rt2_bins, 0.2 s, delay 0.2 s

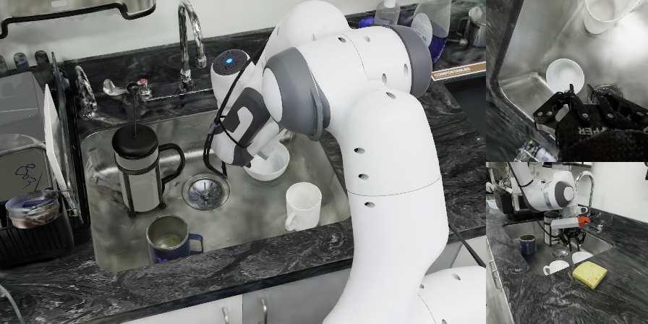R 636 24 -57, 15 -18 -97, -62 75 -24, 38. Camera -284 312 1001, 64 -19 -75, -27 -96 1

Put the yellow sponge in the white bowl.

0 128 128 160 128 128 128 0
